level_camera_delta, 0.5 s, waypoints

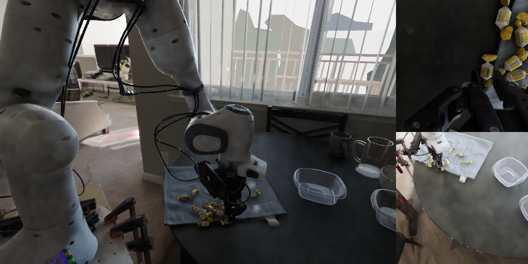R 101 513 540, -1 100 0, -35 0 94, 24. Camera 557, 0 40 92, 100 0 0

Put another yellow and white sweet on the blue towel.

R500522500500501500499
